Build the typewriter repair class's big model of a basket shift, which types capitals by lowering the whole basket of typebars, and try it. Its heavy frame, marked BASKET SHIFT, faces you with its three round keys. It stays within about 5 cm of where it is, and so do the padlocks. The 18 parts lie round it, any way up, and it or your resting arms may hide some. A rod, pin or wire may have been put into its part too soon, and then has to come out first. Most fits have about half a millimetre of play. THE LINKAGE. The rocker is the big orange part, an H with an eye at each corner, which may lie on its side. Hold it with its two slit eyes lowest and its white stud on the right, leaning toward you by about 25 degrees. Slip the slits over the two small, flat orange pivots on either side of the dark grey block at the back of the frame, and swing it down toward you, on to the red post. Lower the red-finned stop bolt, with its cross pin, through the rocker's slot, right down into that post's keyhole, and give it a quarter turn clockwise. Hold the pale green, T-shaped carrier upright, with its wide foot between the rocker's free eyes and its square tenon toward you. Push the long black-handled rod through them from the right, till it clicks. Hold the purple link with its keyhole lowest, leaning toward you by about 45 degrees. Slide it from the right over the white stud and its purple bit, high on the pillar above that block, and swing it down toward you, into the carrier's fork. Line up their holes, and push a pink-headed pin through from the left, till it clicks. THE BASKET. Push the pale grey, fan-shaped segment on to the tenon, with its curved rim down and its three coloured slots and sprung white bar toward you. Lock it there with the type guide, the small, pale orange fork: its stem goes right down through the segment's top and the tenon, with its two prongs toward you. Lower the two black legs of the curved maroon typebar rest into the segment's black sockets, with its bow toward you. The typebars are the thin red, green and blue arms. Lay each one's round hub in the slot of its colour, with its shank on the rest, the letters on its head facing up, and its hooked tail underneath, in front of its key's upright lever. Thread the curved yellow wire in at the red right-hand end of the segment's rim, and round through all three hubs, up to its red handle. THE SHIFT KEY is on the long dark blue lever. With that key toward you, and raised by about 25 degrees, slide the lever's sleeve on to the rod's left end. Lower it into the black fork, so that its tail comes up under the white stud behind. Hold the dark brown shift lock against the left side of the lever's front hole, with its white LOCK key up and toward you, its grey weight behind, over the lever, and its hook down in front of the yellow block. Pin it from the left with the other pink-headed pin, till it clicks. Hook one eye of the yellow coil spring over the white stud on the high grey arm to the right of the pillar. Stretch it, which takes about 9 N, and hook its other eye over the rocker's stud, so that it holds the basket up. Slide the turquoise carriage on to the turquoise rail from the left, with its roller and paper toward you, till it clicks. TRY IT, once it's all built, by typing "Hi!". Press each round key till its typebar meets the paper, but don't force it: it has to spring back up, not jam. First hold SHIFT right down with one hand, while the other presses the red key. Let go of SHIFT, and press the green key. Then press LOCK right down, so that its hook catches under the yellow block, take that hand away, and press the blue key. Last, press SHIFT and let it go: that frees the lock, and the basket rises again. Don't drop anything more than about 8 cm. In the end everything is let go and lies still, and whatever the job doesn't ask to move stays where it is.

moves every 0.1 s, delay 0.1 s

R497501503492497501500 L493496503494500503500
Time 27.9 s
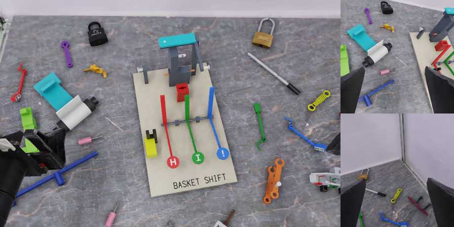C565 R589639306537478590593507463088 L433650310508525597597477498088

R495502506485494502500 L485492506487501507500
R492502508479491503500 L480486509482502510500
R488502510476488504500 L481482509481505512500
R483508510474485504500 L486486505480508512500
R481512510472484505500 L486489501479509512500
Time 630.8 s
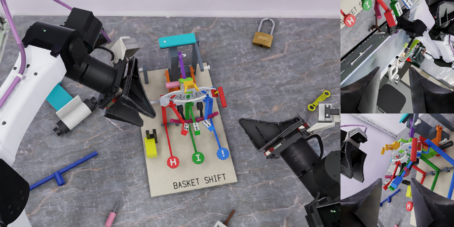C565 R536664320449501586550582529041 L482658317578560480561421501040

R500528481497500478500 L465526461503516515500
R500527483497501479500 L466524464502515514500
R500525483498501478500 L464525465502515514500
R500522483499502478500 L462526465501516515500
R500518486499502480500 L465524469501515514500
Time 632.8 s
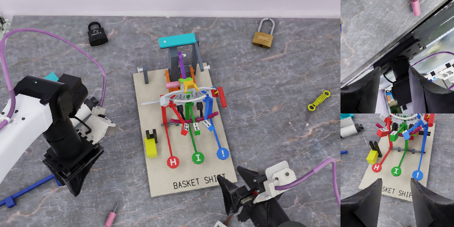C565 R524665293458517589591505541041 L440689291511594468574471440040

R487499487508505480500 L462520501501516515500
R488499489509507479500 L460521505502518516500
R491500491508507481500 L465518502500515515500
R483502487508505479500 L463518506500515516500
R485503489508506479500 L464517510501515515500
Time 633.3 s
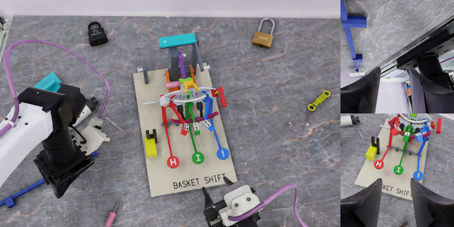C565 R516664287463518591590482541041 L429695292493596473567484427040

R484499488508505482500 L465518509500515515500
R490500491506503488500 L468517509498513514500
R502503497504504492500 L473514510497512512500
R507503500503504496500 L476513509496510511500
R506503500502503496500 L479512506495509510500
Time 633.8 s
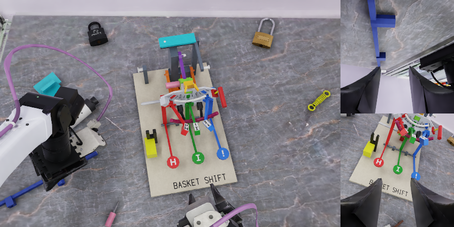C565 R511663284467518593587467537041 L421700298480596481558496419040

R504502499502502497500 L481510503495507509500
R503503499502502497500 L483509501494506508500
R502502499 L484509499494506508500
R501502499 L485509498493506508500
L485509498493505508500
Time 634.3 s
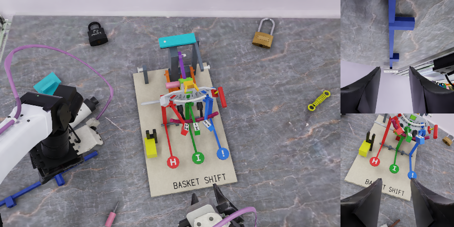C565 R512664284469517594587464535041 L418702302474595484554501416040

L487508496493504507500
L488507494493503506500
L490505492493503505500
L491505491493502505500
L491504490492502505500
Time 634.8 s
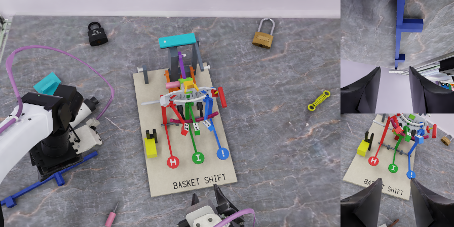C565 R512664284470517594587464534041 L416703303473595486552502415040

L492504490492502505500
L493504490493502505500
L494502491494501503500
L496499493496501502500
L499498497
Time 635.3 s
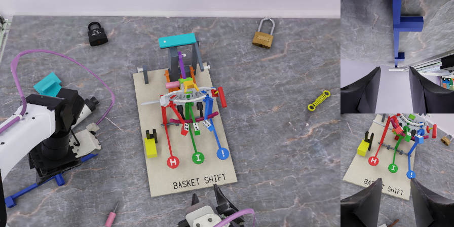C565 R512664284470517594587464534041 L414704301468593481551500414040

L500498498
hold
hold
hold
L501500502
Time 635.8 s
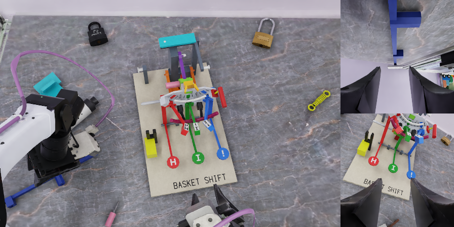C565 R512664284470517594587464534041 L414704301468592479550498414040

L501500502
L501500502
L501500502
L501500502
L501500502
L501500502
L501500502
L501500502
L501500502
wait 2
L500503501
L500506501
L499508500
L499510499
L498511498
L497512496
L496513494
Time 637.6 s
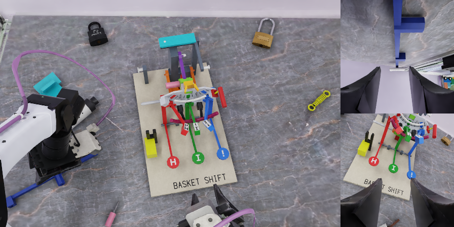C565 R512664284470517594587464534041 L414706302468593481550500413040

L496514494500499500500
L496513494
L496513494
L496513495
L496513494
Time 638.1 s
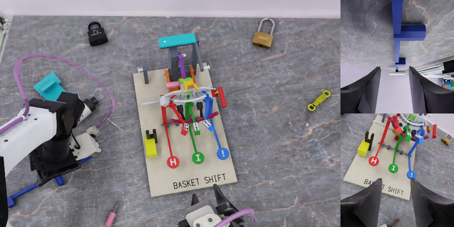C565 R512664284470517594587464534041 L414709301468593482550500413040

L496513494
L495514494
L495513494
L495513494
L495513494
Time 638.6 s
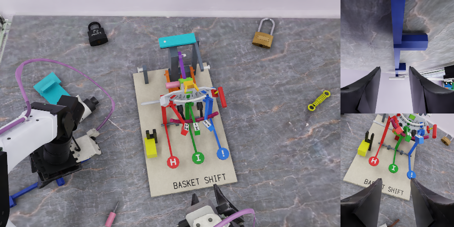C565 R512664284470517594587464534041 L413712301469593481550500414040

L495511494
L495511493
L494511493
L495510493
L494511493
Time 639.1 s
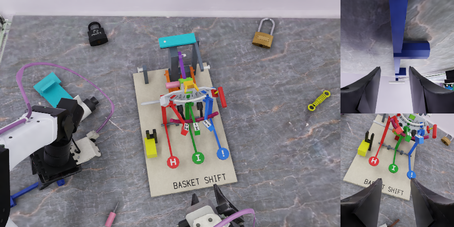C565 R512664284470517594587464535041 L412715301469593482550500414040

L494511493
L494510493
L495508494
L496506495
L496504494
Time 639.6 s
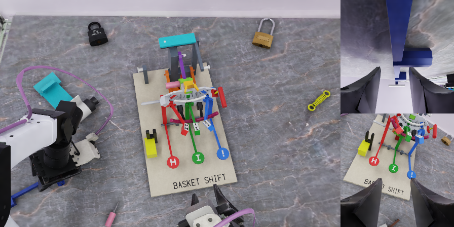C565 R512664284470517594587464535041 L412717300469593482550500414040

L496504494
L496503493
L496503494
L497501497
hold
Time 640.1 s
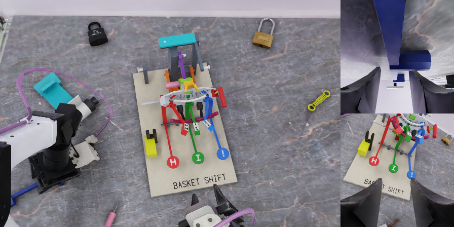C565 R512664284470517594587464535041 L411718299469593481551499414040

hold
hold
L500499500501501500460
L500499500501501500460
L500490500501500500475
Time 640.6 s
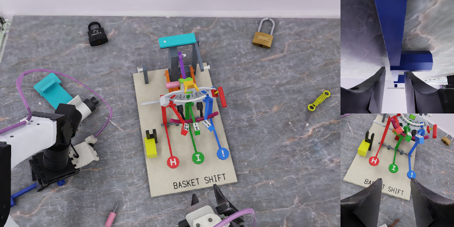C565 R512664284469517594587464535041 L411718299468593481550500414008

L500481500501500500493
L500472500501500500493
L500466500500500500493
L501471502
L501480502
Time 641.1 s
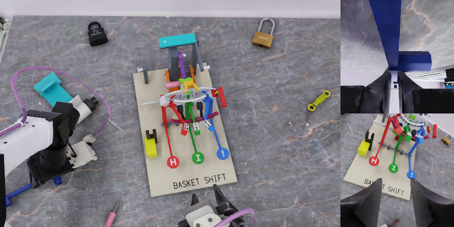C565 R512664284469517594587464535041 L411712299468593482550500414008

L501488500
L501491501
L501492503
L501492504
L501493504
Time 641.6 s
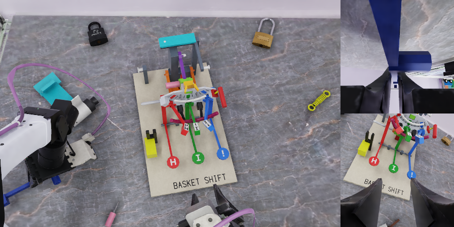C565 R512664284469517594587464535041 L410711298468593480550499414008

L501495503
L501497501
hold
hold
hold
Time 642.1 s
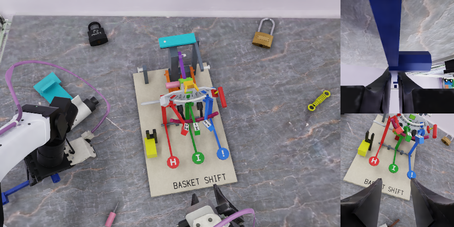C565 R512664284469517594587464535041 L410709299468593481550499414008

hold
R487492502 L507497504504495499493
R475484504 L514495508507491498493
R467478506499501501500 L518493510509488497493
R461482508 L522493510509485495493
R461490511 L524493508509483494493
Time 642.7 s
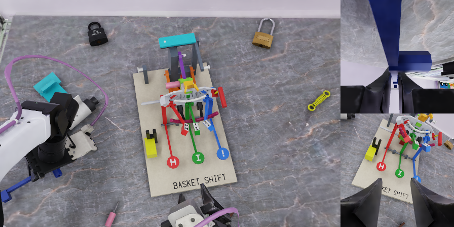C565 R502659284469517593587465535041 L413707302470594485557506418008

R462498512 L524493507508483494493
R462508512 L526493507508482493493
R462512513 L527492507507482493493
R464514513 L526492507507482492493
R475508510 L530489508508480491493
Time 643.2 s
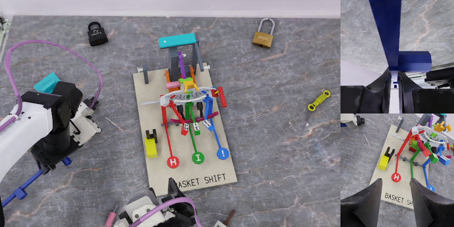C565 R488664288470519594586462535041 L420703306477597491572510431008

R486500507501500504500 L534488508508478490493
R495492505501500504500 L539484509509476489493
R497491505501500504500 L541483510509475488493
R500494505 L542481509508474487493
R501495504 L543480508506473486493
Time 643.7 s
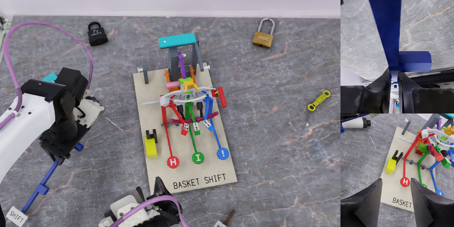C565 R484665288469517593586464536041 L431697311488599498587509452008

R502497504 L544479507505473485493
R502498502 L545478506505473485493
R502498501 L545476505504473484493
R502499500 L546474505503473484493
R502499500 L546471505502473483493
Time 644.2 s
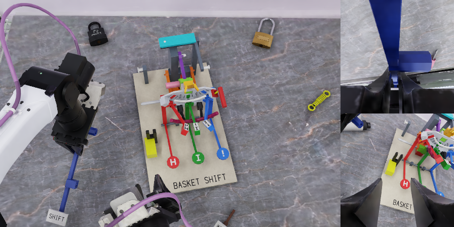C565 R484664289469517594587464535041 L444688314501600503598499480008

L547470505501474482493
L547469503500474482493
R501502500 L547467502499474481493
R501502500 L545467500498476482493
R501502500 L541468500498479482493
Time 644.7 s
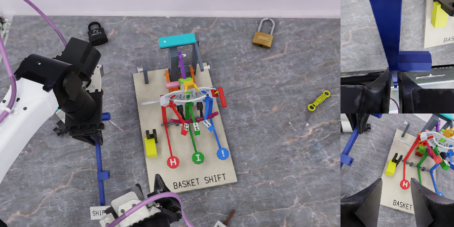C565 R484663289469517594587465535041 L457677316516598508598484509008

R501502500 L536472499498482484493
R501502500 L527481500498487488493
R501502500 L524483500498489489493
R501502500 L522485501499491490493
L522485501499492490493
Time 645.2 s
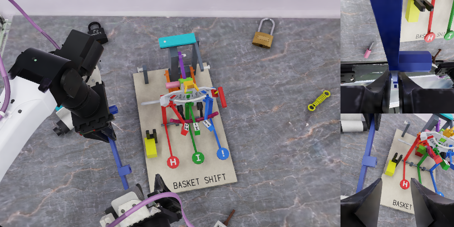C565 R484664289469517594587465535041 L464670315523597508593475526008

L521485502500494490493
L520486502500495490493
L519486502500495491493
L519487502500495491493
L519486502501496491493
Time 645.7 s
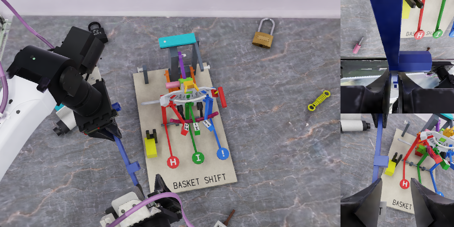C565 R484664289469517594587465535041 L467667315527596508590472534008

L517489502501497492493
L515490502501498492493
L513492502502499493493
L513492503502500493493
L512493503502500494493
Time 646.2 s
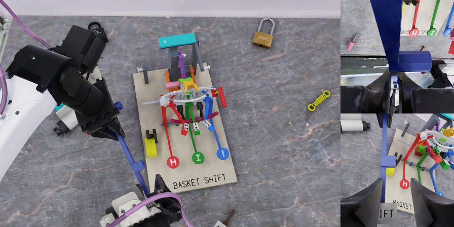C565 R484664289469517594587465535041 L468666315529595508588470537008

L512494503502501494493
L511494504502501495493
L508495505503500496493
L505497505503500497493
L503499504
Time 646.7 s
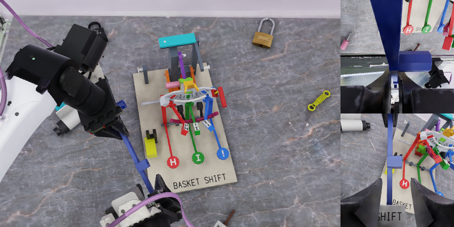C565 R484664289469517594587464535041 L471664315533594510587466536008

L501501502
L499502500
L499502499
L498502498
L498502498
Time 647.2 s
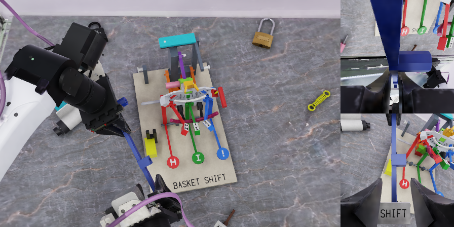C565 R484664289469517594587464535041 L472664316534593511586464535008

L498502498
L498503498
L499503498
L498503499
L499503499
L499502499
L499502499
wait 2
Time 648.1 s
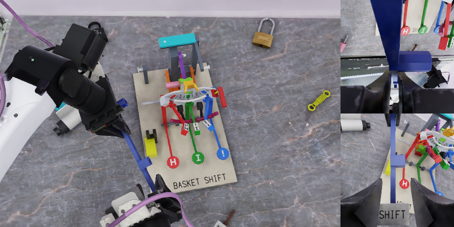C565 R484664289469517594587464535041 L472664315534593511586465536008

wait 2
R499501503500500500513
R498501506500500500513
R498501507500500500509
R497501508
R495501508
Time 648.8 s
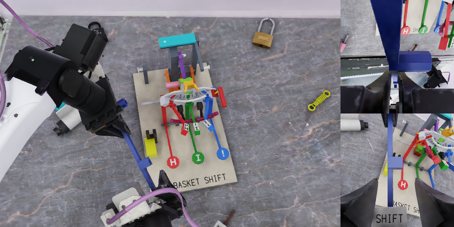C565 R485664291470517594587464534053 L472664315534593511586465536008

R494501507
R493501507
R492502507
R493502507
R492504507
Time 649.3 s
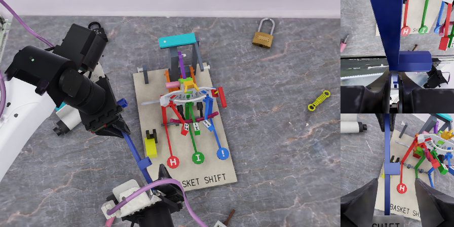C565 R484664294470517594587465534053 L471664315534594511586465536008

R491505507
R491506505
R491506506
R491505507
R491504506
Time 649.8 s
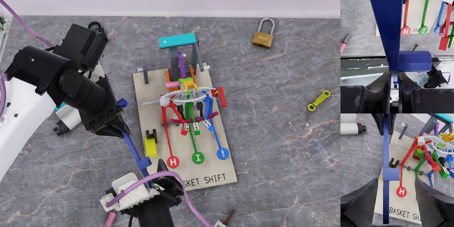C565 R484664297470517594587464534053 L471664315534594511586465536008

R491504507
R490503507
R491503506
R491502504
R491501501
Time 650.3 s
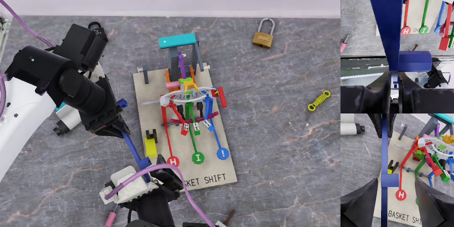C565 R483665299470518594587464534053 L471664315534594511586465536008

R492501500
R492501500
R492501500
R493501500
R495498500
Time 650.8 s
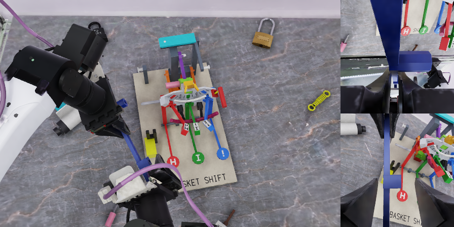C565 R482666299470518594586463535053 L471664315534594511586465536008

R496496500
R497495500
R498496500
R498496500
R499498500
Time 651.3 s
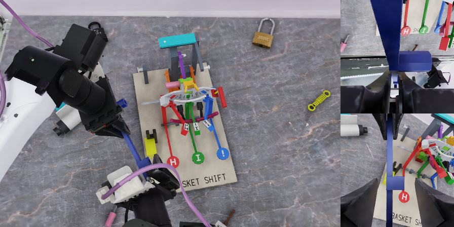C565 R481666300469517594587465535053 L471664315534594511586465536008

hold
hold
hold
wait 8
R500501498500500500460
R500501497500499500460
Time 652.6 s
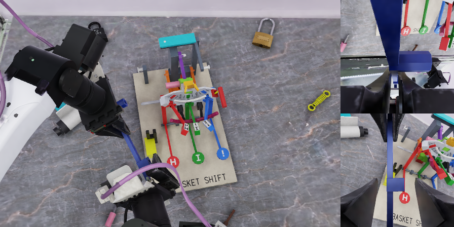C565 R481665300469517594587465535042 L471664315534594511586465536008

R500501497500500500460
R501501499500500500478
R502501500500500500478
R502501500500500500478
hold
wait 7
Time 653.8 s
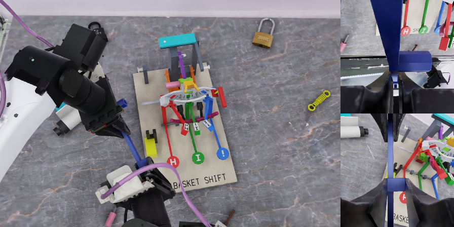C565 R481665300469517593587465535024 L471664315534594511586465536008

L499500501499500500516
L498501502499499500516
L498500502499500500514
R500497500 L499500503
R499495500 L500500502
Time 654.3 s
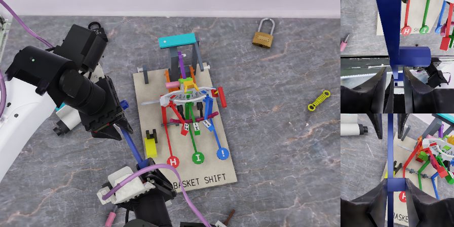C565 R482667299469517593586464535024 L471664315533594510587466536022

R499495500 L500500503
R499495500 L500500503
R499495500 L500500503
R499495500 L501500503
R498495500 L501500503
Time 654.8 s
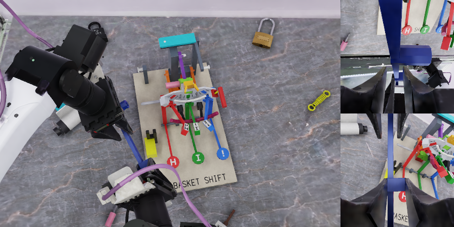C565 R482667299469518593586464535024 L471664315533594510587466536022

R498495500 L501499503
R498496500 L501498502
R498496500 L501497502
R499497500 L500498501
hold
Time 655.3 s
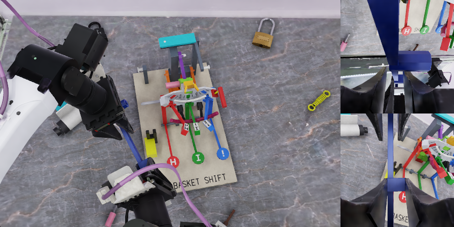C565 R481666299469517593587465535024 L472664315533594509587466536022

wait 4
L499494499
L498487499
L497482499
L496480498
L495478496
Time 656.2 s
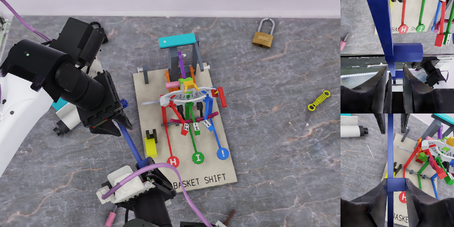C565 R481665299469517593587465535024 L471659316534593512586464535022

L494474494
L491470495
L488470495
L481489504496499499515
L476508512495499498515
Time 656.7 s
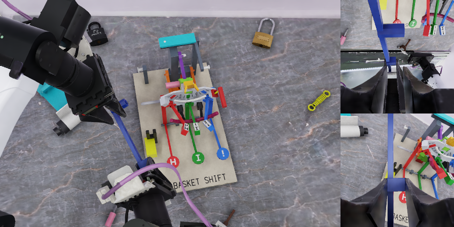C565 R481665299469517593587465535024 L468646318536592514585462535026

L475522517494499497511
L479529524495500496514
L486532529497501494513
L490531532499502493509
L493532535501501492511
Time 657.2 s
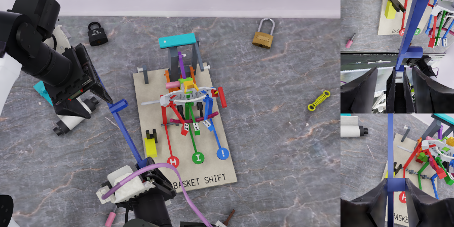C565 R481665299469517593587465535024 L458654327539591510582460542050

L496532536502501491510
L498532534502501491508
L501533535502500490500
L502537537502499491500
L502537535501498492500
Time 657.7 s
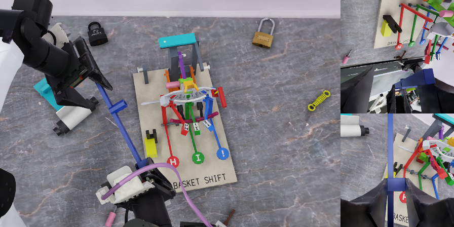C565 R481665299468518593586465537024 L456665338549587511577451542060

L508539534501498492500
R502500501 L513539532502498491500
R501499501 L516539529502498492500
L522539528501497492500
L527539527501496492500
